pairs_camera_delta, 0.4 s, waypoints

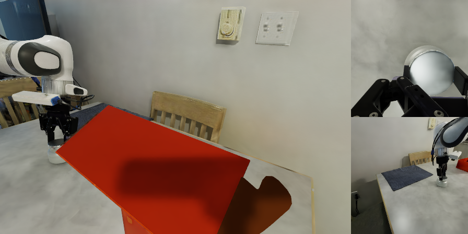R -411 89 625, -9 98 16, -97 -13 22, 63. Camera 416, 3 -91 -41

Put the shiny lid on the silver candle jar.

rotation rx=+0.0 ry=+0.1 rz=+0.3 grip=+25
